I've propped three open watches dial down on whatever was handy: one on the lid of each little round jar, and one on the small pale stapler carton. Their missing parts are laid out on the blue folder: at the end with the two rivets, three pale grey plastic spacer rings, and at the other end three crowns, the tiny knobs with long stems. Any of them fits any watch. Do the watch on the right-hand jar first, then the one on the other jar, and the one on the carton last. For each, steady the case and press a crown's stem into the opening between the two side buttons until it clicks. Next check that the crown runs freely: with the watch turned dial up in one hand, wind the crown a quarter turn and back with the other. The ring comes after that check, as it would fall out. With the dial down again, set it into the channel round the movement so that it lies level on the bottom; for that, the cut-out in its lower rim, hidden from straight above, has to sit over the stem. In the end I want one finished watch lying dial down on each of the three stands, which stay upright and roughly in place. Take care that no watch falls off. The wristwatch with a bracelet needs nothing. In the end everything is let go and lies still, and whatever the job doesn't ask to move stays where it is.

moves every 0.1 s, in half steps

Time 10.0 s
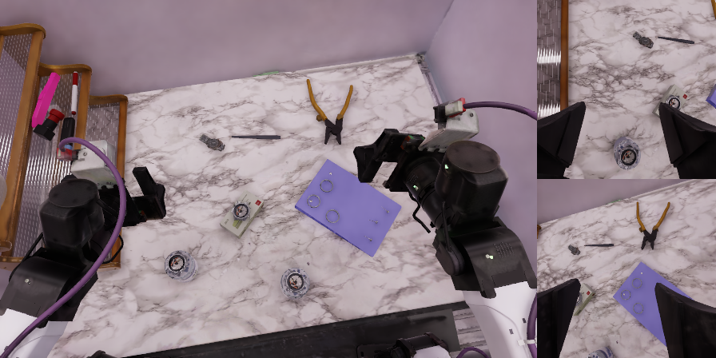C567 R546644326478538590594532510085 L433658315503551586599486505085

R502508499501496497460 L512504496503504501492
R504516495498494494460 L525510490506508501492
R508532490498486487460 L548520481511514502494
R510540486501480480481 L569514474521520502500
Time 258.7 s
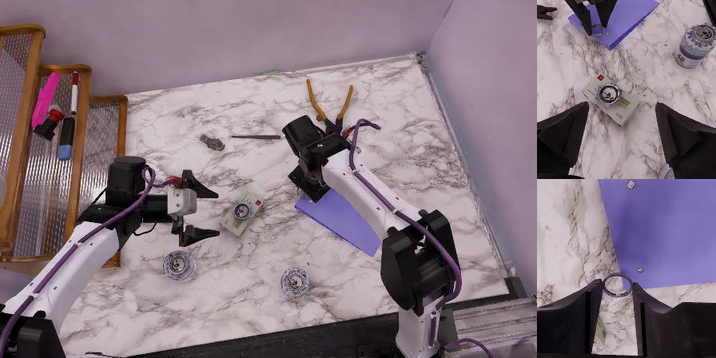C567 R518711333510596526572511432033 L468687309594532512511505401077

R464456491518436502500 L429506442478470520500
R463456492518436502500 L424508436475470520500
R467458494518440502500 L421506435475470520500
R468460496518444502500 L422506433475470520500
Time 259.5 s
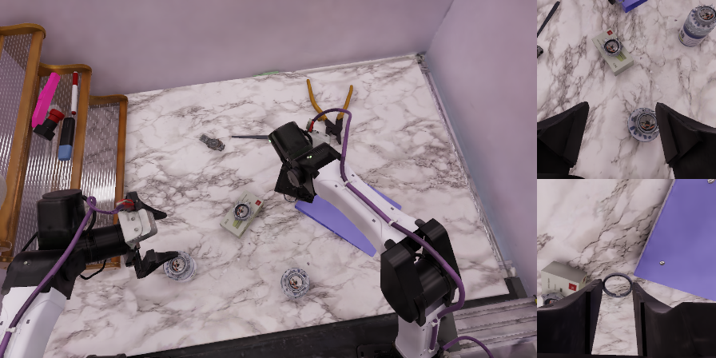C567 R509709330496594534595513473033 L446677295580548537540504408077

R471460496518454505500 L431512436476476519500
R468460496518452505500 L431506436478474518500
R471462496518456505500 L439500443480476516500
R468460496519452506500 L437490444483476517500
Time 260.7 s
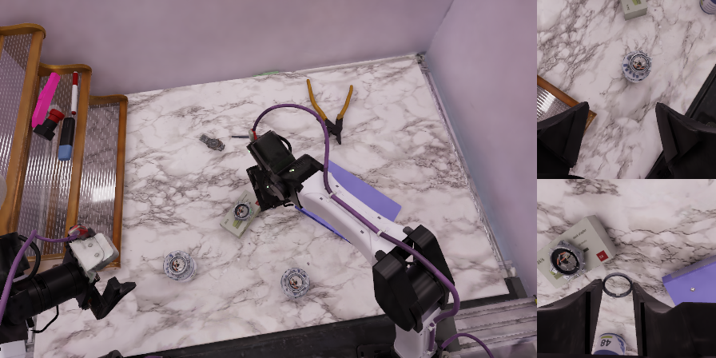C567 R496708325473591531589512543033 L428672280558564550564502423077

R450470498521434510500 L497506499494502499500
R447472500521434510500 L498506501
R443474503521434510500 L497504502
R442478504521434510500
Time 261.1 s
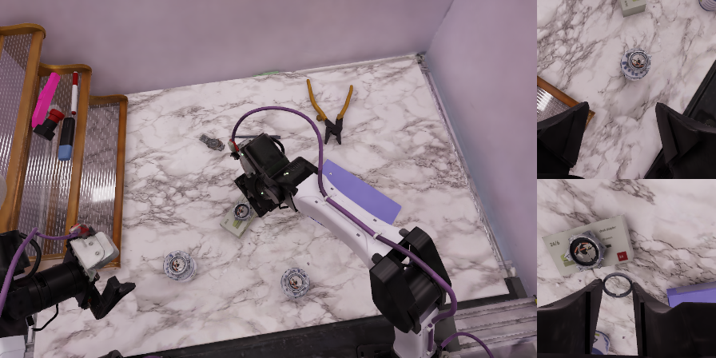C567 R491707323465590526576511564033 L428673280558565549564501423077

R441484502520434508500
R444488500520434508500
R444488500518434509500
R447488498517436507500
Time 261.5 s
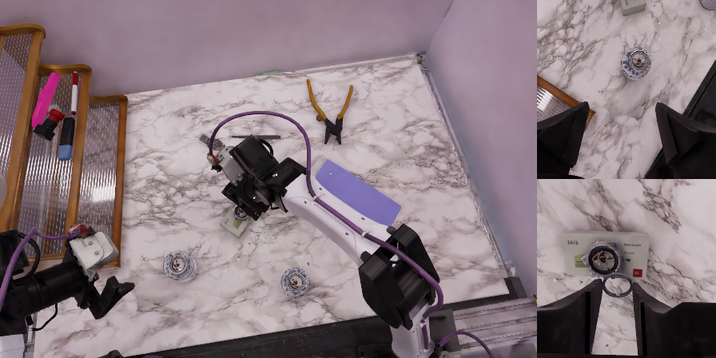C567 R484708322457588519552507585033 L427673280558565548564501423077

R450488498516440509500
R461490496513450508500
R468490493509456506500
R473490492509460506500
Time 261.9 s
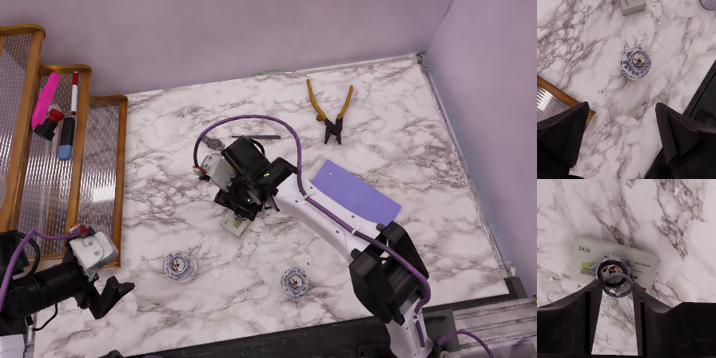C567 R479709322453587513533503594033 L427673280558565548564501423077

R471488493509462506500
R473488492509466506500
R473488492507468507500
R475488493506470505500
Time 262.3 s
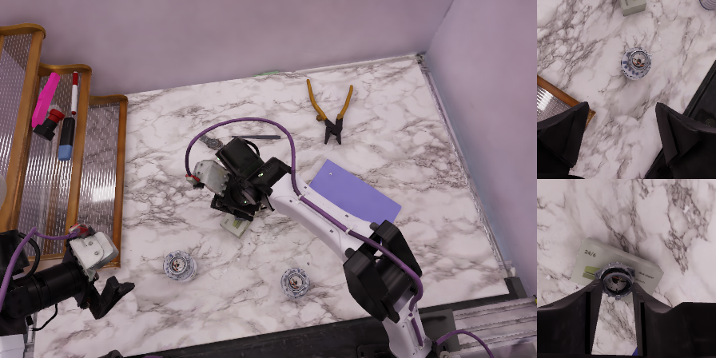C567 R477709322452587510522501598033 L427673280558565548564501423077

R481488496505478507500
R485486496503484508500
R488484496503488508500
R488484496503490508500
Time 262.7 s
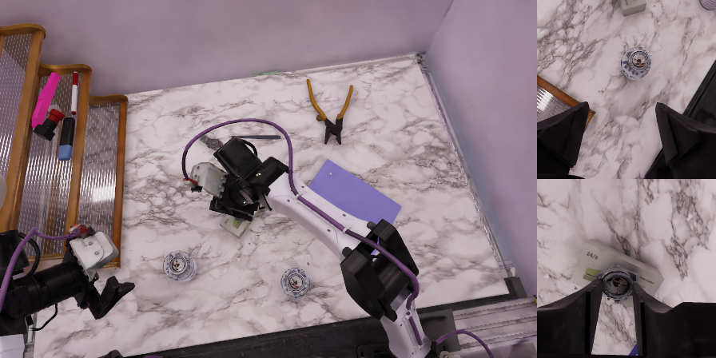C567 R476710321452587508516500599033 L427673280558565548564501423077

R489484498502492506500
R491484497502492506500
R491484497502494506500
R492486498502496506500
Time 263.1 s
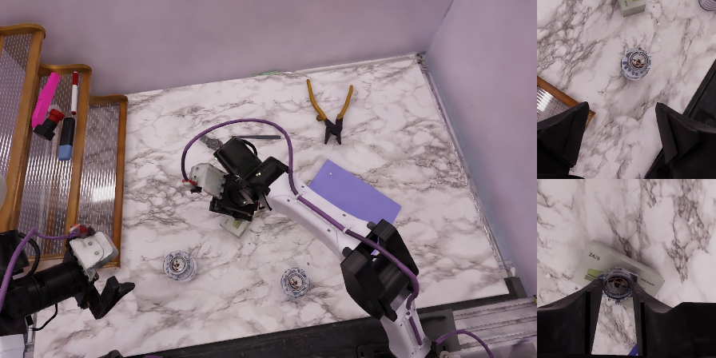C567 R475709321451587506513500599033 L427673280559565548563500423077

R493488500
R496488501
R497488502
R498488504
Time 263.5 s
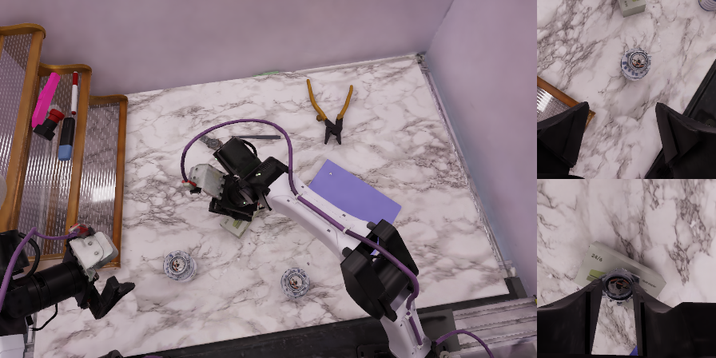C567 R475709321450586505512501599033 L428673280559565548563500423077

R498490504
R498490504
R498490504
R498490504
R499490503
R499492503
R501494502
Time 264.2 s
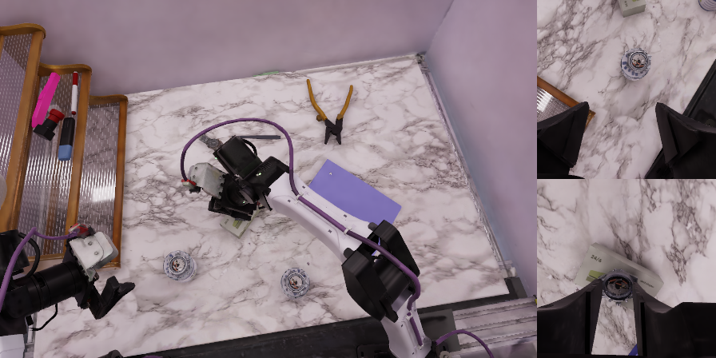C567 R474708321449586506512500599033 L428673280559565548563500423077

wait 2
R502504499
R502504499
R502504499
R502504499
R504504499
R504506499
R506506498
R508508497
R511508498
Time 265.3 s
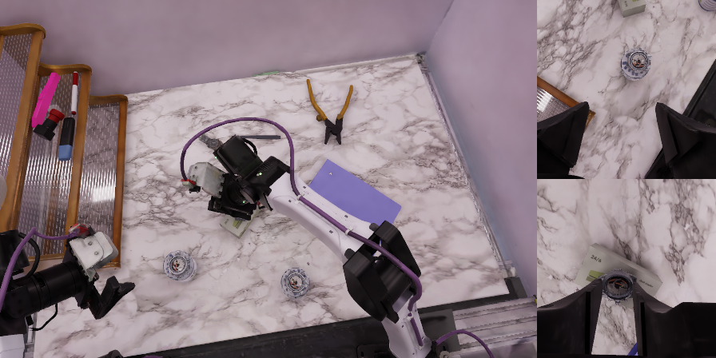C567 R474708321449585507512500599033 L428673280559565548563500423077

R512510496499498498500
R512508499
R512504499
R510504500
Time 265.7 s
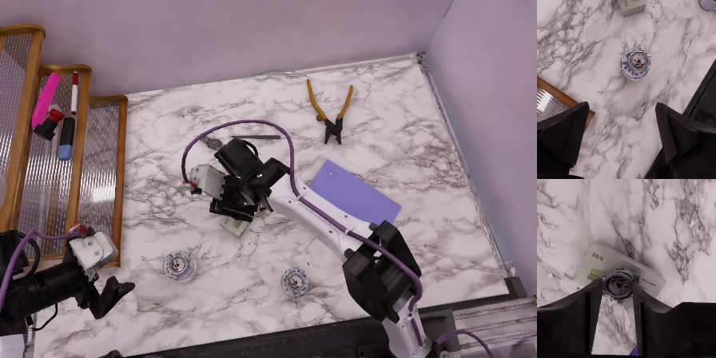C567 R475709320449586506512500599033 L428673280559565548563500423077

R510504500
R507506503
R507506503
R507506503
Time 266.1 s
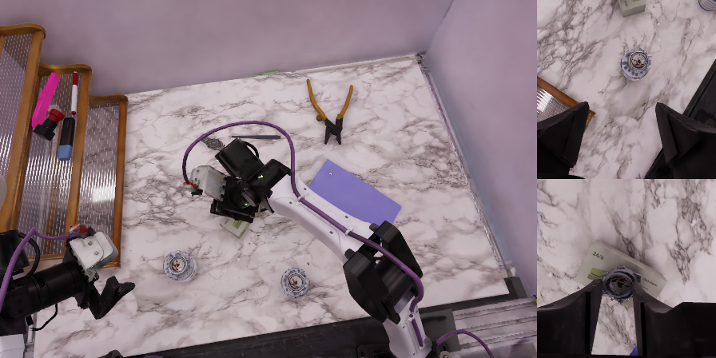C567 R475709320449586506512500599033 L428673280559565548563500423077

R507506503
R506506501
R506504501
R506504501
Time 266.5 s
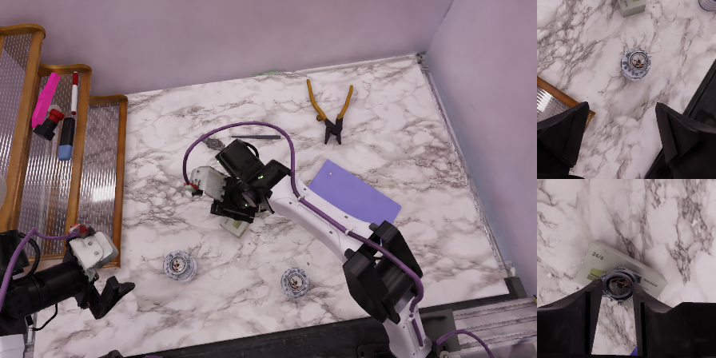C567 R475710320449586506511500599033 L428673280559565548563500423077

R506502501
R504500502
hold
R502498503
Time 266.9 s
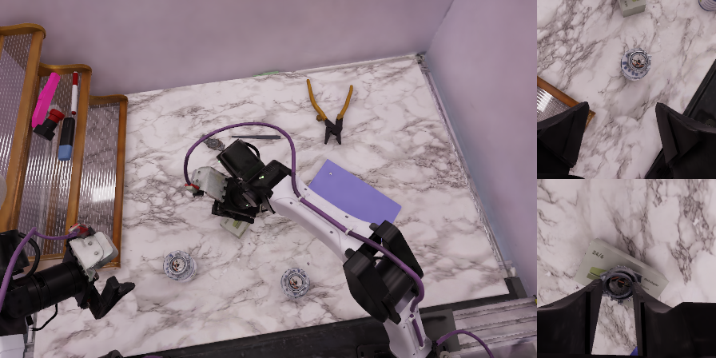C567 R476710320449586506511500599033 L428673280559565548563500423077

hold
hold
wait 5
R503502501
R503504501
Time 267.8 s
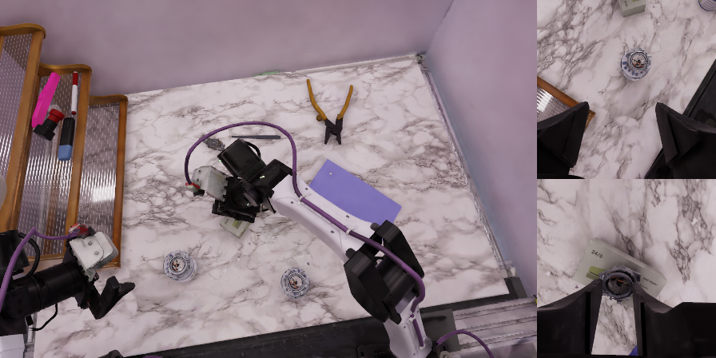C567 R476710320449586506511500599033 L428673280559565548563500423077

R504504502
R504504502
R503502505
R502502503
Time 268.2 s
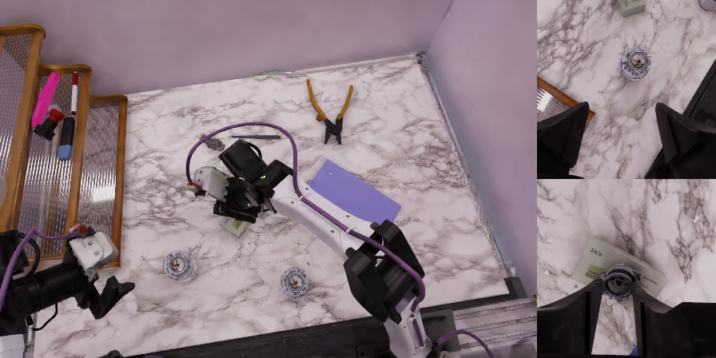C567 R477711320449586505511500599033 L428673280559565548563500423077

R502502503
hold
hold
hold
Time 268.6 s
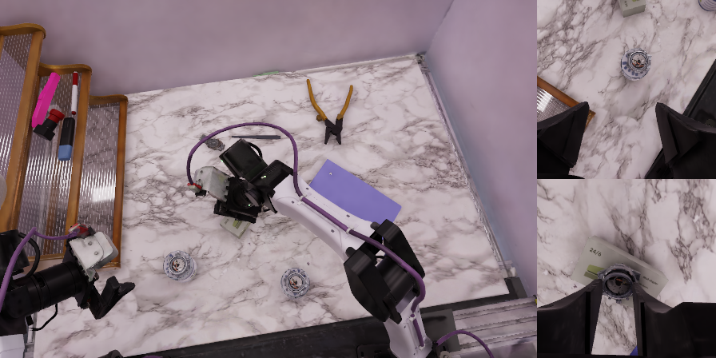C567 R477711320449586505511500599033 L428673280559565548563500423077

hold
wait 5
R500500500500500500514
R500500500500500500508
R500500500500500500506
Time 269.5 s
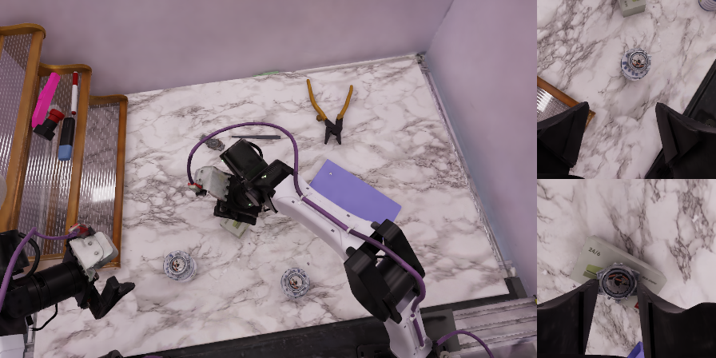C567 R477711321449586506511500599043 L428673280559565548563500423077

hold
hold
hold
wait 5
R500500500500500500525
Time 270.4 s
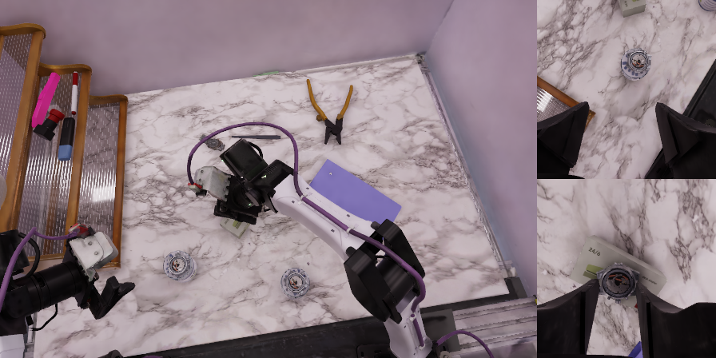C567 R477711321449586506511500599042 L428673280559565548563500423077

R500500500500500500525
R500500500500500500518
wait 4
R501494502
R504488502502500503500
R504470502502500506500
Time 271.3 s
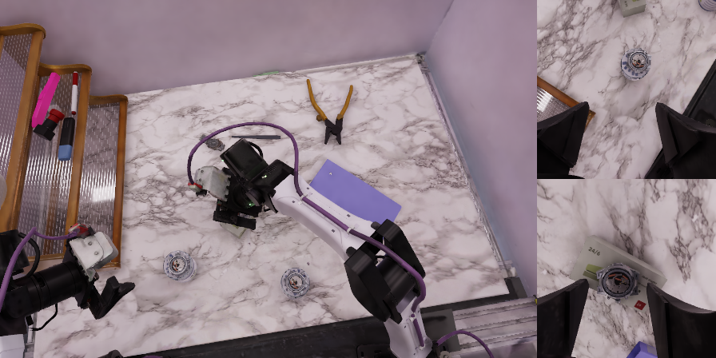C567 R477711321449586506511500599066 L428673280559565548563500423077

R507452503502500511500
R519428504501500512500
R536416502500500510500
R555412499497500507500
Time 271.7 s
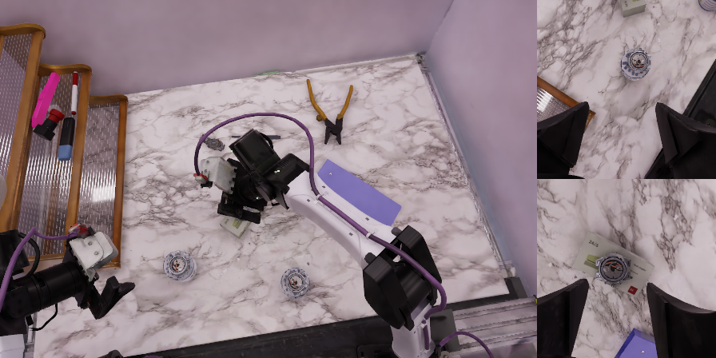C567 R480701323443582509512498599066 L428673280559565548563500423077

R569412494
R559430491494498499500
R544448489493496497500
R521470488495494496500
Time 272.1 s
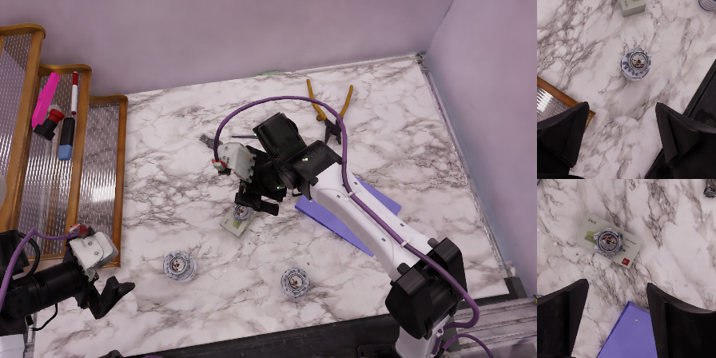C567 R489690324442581510514497599066 L428673280559565548563500423077

R507488485493494497500
R503496486493496497500
R499494491
R498494494
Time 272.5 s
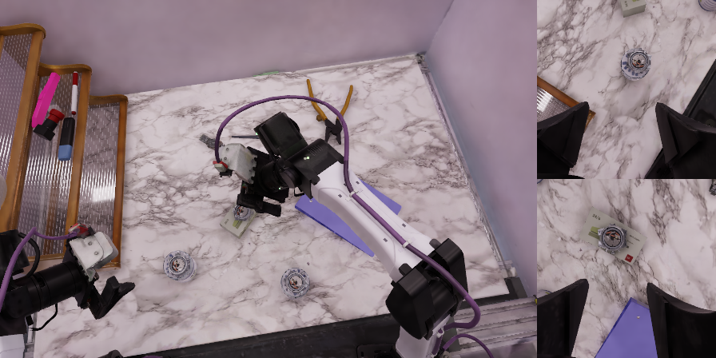C567 R490690322443582508512499599066 L428673280559565548563500423077

R497494495
R498494497
hold
R499504498
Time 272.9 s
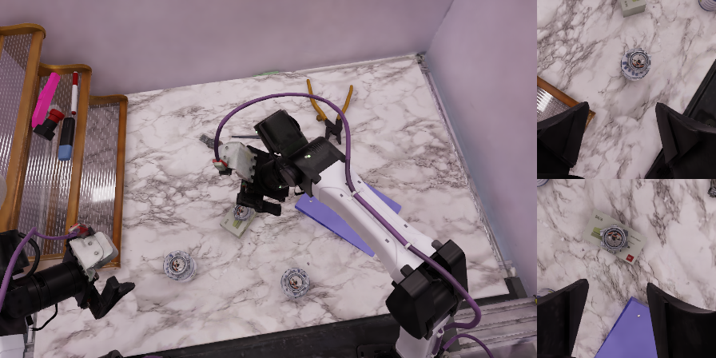C567 R490688322442581507511499599066 L428673280559565548563500423077

R499508498
R498508501
R498508501
R498508501
R498508501
R499510503
R499510503
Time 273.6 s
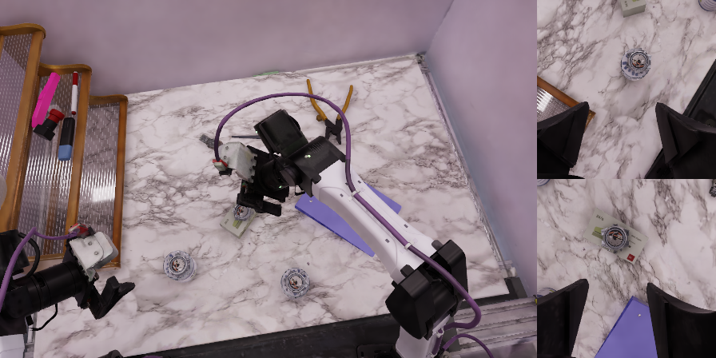C567 R490688322443582507511500599066 L428673280559565548563500423077

R499508503
R498506501
hold
hold
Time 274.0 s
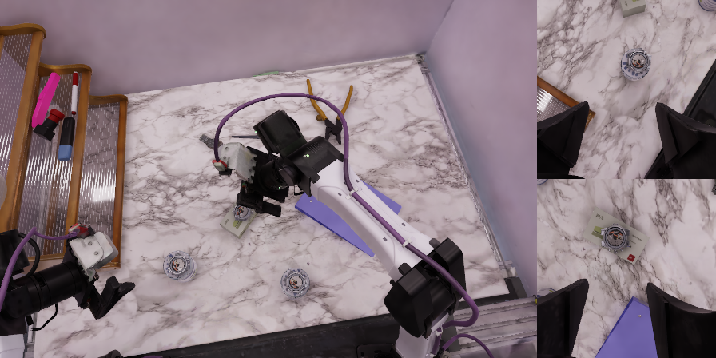C567 R490689322443582506511500599066 L428673280559565549563500423077

hold
hold
hold
hold
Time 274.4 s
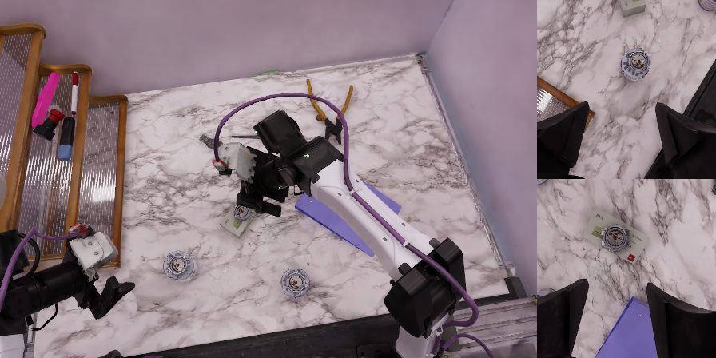C567 R490689322443582506511500599066 L428673280559565549563500423077

hold
hold
hold
hold
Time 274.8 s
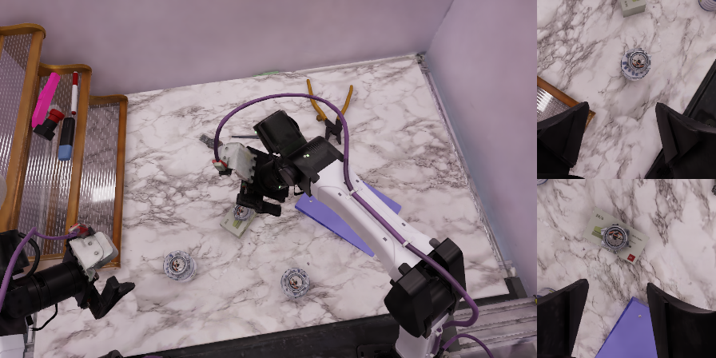C567 R490689322443582506511500599066 L428673280559565549563500423077

hold
hold
hold
hold
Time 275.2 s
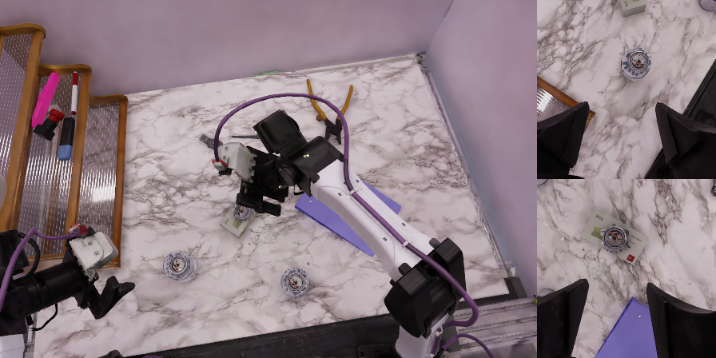C567 R490689322443582506511500599066 L428673280559565549563500423077

done
